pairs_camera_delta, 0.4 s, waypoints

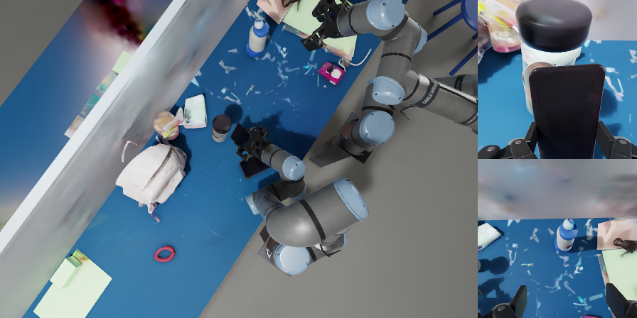R 222 -399 1081, -41 -18 89, 57 -82 9, 88. L 10 -88 1386, -59 -40 70, 59 -80 4, 69. Camera 1452, 0 -11 -99

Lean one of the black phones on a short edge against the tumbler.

L: position x=-12 y=+9 z=-3 rotation rx=+1.7 ry=-3.2 rz=-0.4 grip=-11
